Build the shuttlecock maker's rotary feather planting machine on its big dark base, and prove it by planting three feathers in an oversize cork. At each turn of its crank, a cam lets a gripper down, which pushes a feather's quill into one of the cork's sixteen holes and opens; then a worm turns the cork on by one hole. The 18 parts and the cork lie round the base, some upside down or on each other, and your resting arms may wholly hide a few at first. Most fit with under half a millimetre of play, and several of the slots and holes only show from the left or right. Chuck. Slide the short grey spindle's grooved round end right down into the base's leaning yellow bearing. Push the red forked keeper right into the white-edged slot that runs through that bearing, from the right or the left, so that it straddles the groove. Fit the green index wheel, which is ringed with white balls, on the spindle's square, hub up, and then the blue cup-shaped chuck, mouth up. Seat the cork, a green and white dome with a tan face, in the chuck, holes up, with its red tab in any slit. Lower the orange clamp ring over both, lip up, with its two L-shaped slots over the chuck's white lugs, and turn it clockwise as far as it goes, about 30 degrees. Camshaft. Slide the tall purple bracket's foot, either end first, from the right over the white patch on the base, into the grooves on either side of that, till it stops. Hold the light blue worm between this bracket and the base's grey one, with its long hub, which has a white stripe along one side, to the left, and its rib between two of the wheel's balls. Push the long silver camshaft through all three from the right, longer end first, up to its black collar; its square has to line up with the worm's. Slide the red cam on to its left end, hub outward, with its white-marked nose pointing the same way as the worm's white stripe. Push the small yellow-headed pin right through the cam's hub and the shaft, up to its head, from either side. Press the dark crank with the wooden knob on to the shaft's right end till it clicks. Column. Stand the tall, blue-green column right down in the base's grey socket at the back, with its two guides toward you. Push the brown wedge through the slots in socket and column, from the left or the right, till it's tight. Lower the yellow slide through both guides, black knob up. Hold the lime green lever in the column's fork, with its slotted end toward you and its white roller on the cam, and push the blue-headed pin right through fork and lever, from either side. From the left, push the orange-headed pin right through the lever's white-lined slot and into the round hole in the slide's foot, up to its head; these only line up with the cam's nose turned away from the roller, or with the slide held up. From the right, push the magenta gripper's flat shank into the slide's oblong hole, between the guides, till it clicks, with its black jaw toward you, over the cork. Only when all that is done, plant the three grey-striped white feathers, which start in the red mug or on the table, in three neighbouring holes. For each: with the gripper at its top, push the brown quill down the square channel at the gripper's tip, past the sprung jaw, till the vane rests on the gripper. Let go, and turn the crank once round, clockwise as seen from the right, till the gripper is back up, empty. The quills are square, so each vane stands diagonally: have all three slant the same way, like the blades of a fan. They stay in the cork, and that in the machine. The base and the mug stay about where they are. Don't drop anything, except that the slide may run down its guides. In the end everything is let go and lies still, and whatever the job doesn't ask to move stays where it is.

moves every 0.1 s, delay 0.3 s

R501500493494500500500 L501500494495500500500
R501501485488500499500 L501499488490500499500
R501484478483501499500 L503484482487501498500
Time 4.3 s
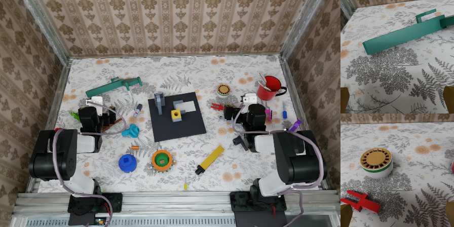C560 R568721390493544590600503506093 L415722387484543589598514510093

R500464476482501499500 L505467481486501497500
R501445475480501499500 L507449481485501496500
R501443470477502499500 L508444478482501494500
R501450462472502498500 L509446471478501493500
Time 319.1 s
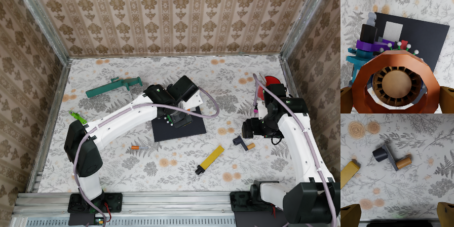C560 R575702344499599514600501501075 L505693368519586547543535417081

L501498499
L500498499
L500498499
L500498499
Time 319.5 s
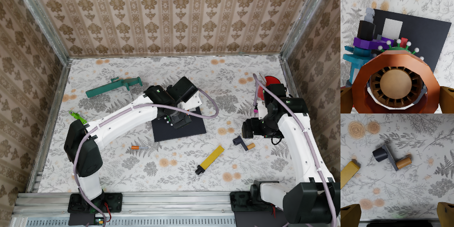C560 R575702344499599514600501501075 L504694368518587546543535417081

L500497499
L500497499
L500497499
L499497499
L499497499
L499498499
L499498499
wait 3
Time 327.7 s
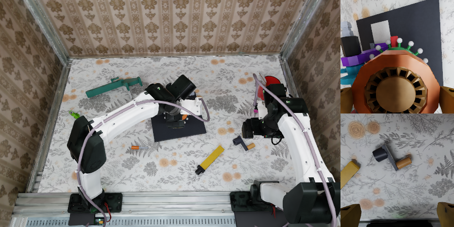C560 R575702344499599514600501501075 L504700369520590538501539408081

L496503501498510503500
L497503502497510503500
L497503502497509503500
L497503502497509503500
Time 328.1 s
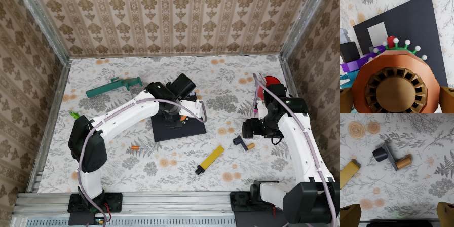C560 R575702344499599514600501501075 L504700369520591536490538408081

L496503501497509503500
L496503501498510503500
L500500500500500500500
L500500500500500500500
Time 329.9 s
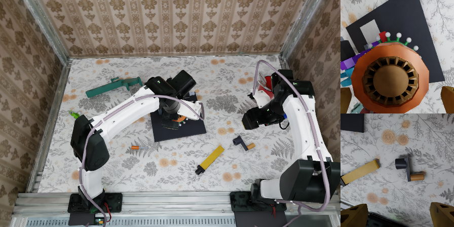C560 R569696352476597510592519534060 L502695365516594530480533408088

R486486512508484513495 L528500482498490493495
R487486513509484513495 L533507485499489491495
R488488510507487511500 L529503491500491491495
R488488511508487512500 L533503494501490488495
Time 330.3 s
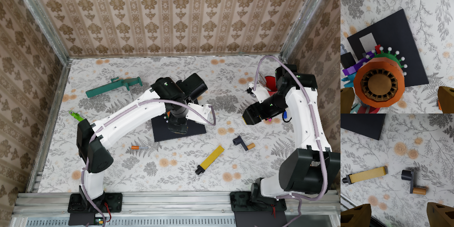C560 R567693357464593511583526550054 L510690356517595527482530406081

R488487512508487513500 L536506494501489487495
R488485515510486513500 L541510492500488486495
R488485515511485514500 L545516490499487486495
R488484515512485514500 L546518491499486486495
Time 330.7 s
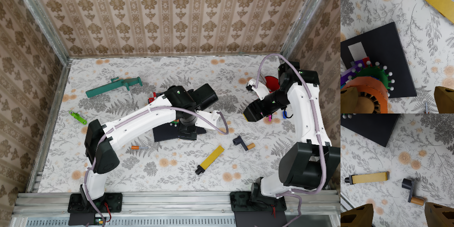C560 R566691360456589512574528561050 L517695351518595525489527404074

R488484515512486514500 L545516493499486485495
R489484515513486514500 L545515495499485483495
R489484515514486514500 L547513496498484482495
R490483515514487514500 L546512497498484482495
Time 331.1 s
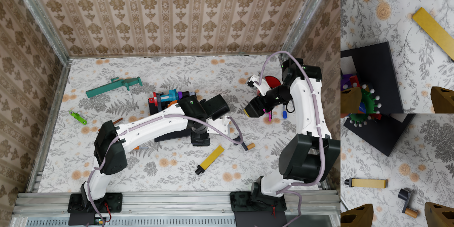C560 R565689364448584514564528572050 L528703347521595525500525403067

R490483516515487514500 L548513497498484481495
R491482517516487514500 L551511498498484480495
R491483515515488514500 L549506499498485480495
R493484515515489513500 L548506502498486480495
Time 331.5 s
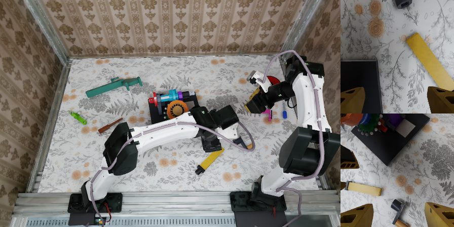C560 R564687369439578516553524581050 L537712345525594525515522404060

R493485514515491513500 L546502505499487480495
R494485514514492512500 L545496507500489480500
R494486511511494510500 L539489506501492482500
R495487511510495509500 L535486507501493483500
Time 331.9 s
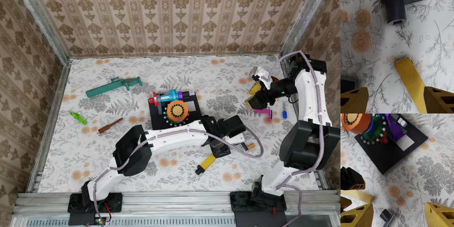C560 R564685373432571519543517589050 L546723344528593525529517406053

R495489510508496508500 L532486508501494485500
R495489509507496508500 L530487509501495486500
R495490509506497508500 L528488508501496487500
R495490508506497508500 L524488508502496488500
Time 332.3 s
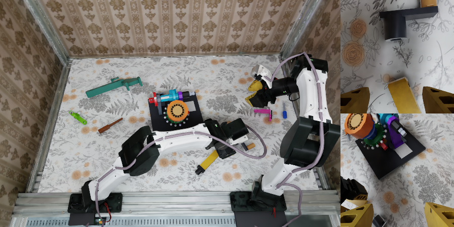C560 R564683375428566521538512592050 L552727345532591527537514408051

R496490507505498507500 L524486508502496487500
R496490507505498507500 L524485509502496487500
R496490507505498507500 L524485510502496487500
R496491506504498507500 L523485509502497488500
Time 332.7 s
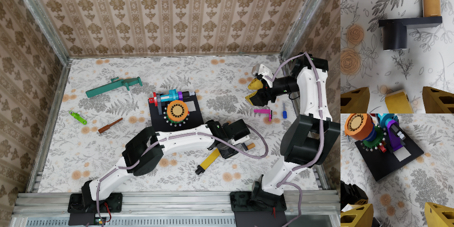C560 R564683377426564522535509593050 L554730346534590527540512409051

R495491505504499507500 L521483509502497489500
R495491504503499507500 L520480508502498489500
R495491504503499506500 L519478508502498489500
R495491503503499506500 L518478508502498490500
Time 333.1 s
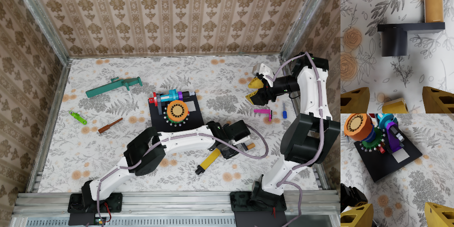C560 R565683378425563522534507594050 L556732347535590528542511410051

R496493503502500505500 L518478507502498490500
R497495502501500504500 L516481506502499491500
R498497501 L510489504501499494500
L504494502500500497500
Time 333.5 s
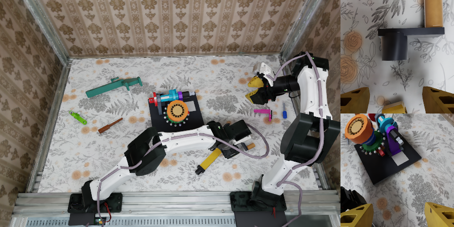C560 R564682378424560523533506594050 L557731348537589528543511410051

L502496500
L501496499
L501497499
L500497499
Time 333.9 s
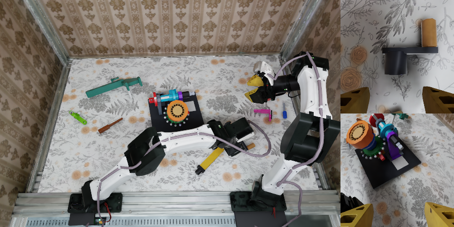C560 R563680379422558524533506594050 L560728349541586530545510411051

L500497500
L500497500
L500497500
L500497499
L500498499
L500498499
L500498500
L500498500
L500498500
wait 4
L503504502502501500500
L508510503504501501500
L507510504503501501500
L506513504
L502522503501500503500
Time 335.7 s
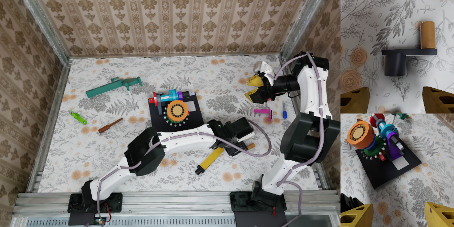C560 R563680379422557523533506594050 L561727349542585530545510411051

L501530505500500504500
L502532507500500504500
L502528506500500503500
L502526505
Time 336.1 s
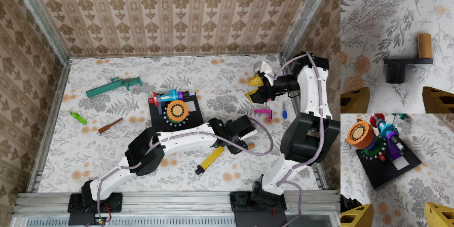C560 R563680379422557523533506594050 L563725350545584531544510411051

L503524505
L504525506
L504527506
L502528506501500503500
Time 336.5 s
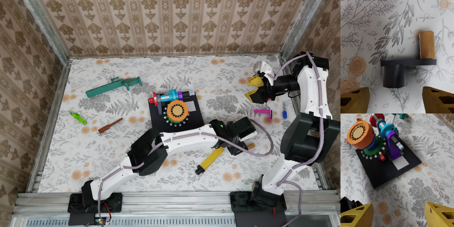C560 R563680379422558523533506594050 L564728350544584531544510411051

L501526506501500503500
L500523505501500503500
L500520505
L500519505
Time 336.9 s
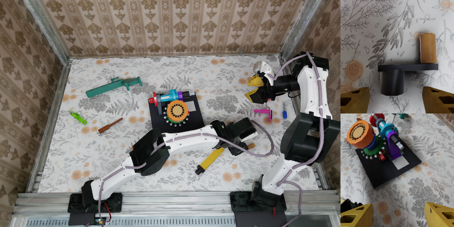C560 R563681379422558523533506594050 L565730350544584531544510411051

L500519504
L499521504
L497520503
L497513503
